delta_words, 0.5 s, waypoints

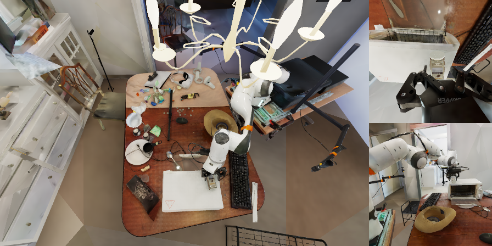R 165 967 224, -4 94 -33, 100 6 6, 77. Camera 1195, 0 84 55, 100 0 0

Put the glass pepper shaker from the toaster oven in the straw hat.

R left 6 down 5 near 3 tipaway 0 close 1
